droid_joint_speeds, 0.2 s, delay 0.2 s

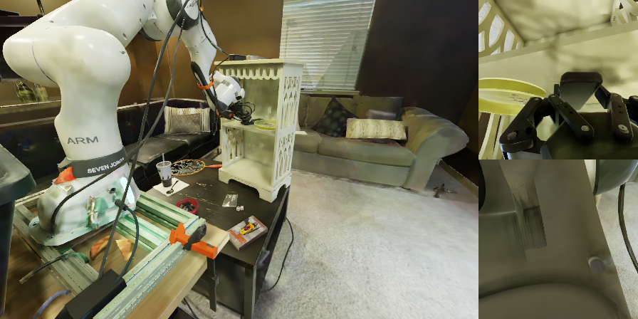R joints 10 50 -13 -87 -62 167 89, 820 16 416, 60 -29 -74, 43 90 0, 57. Camera -204 -507 674, 79 45 -41, 49 -87 0

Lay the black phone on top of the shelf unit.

[-0.04, -0.31, 0.05, -0.40, -0.09, 0.10, -0.08, 0.81]
